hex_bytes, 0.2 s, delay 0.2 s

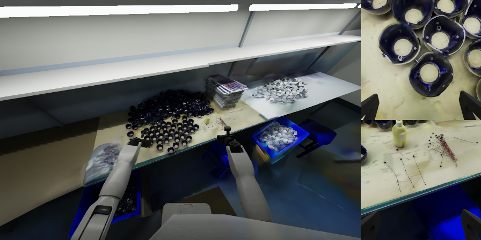R 354 716 442, 9 60 79, 99 -13 -2, 89. L -316 832 444, 6 87 50, 99 1 -14, 89. Base. Camera 913, 0 76 65, 100 0 0

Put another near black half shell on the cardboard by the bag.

80080080080080080002F7F08828157D67F5807004800800800
